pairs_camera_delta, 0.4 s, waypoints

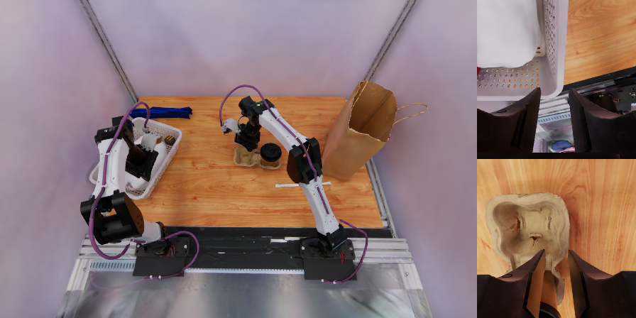R 48 -57 1058, -33 47 82, 9 -85 52, 33. L -349 61 886, 7 37 93, 93 30 -19, 36. Camera 954, -1 -51 -86

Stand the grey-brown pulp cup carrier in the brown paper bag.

R: position x=+4 y=+12 z=+30 rotation rx=+0.7 ry=+2.7 rz=-0.1 grip=-1 | L: position x=+0 y=+0 z=+0 grip=+1
